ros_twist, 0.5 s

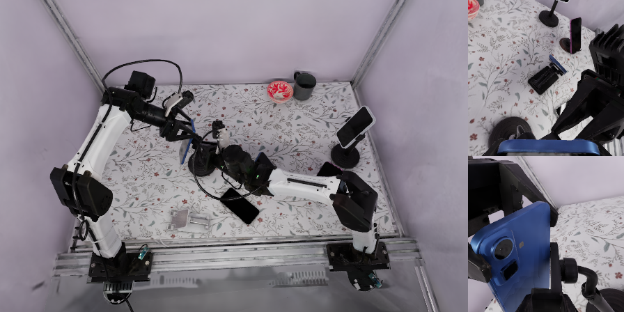R 324 120 223, 67 71 -21, 53 -65 -54, 24. L 360 144 267, -4 -82 -57, -92 -19 34, 71. Camera -107 32 971, 46 -3 -89, -4 -100 1

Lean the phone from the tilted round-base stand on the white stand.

right_twist: {linear: {x: -0.002, y: 0.001, z: 0.001}, angular: {x: 0.00, y: 0.00, z: 0.00}}
right_gripper: {position: 0.000}
left_twist: {linear: {x: -0.021, y: 0.019, z: 0.018}, angular: {x: -0.01, y: 0.00, z: 0.01}}
left_gripper: {position: 0.029}
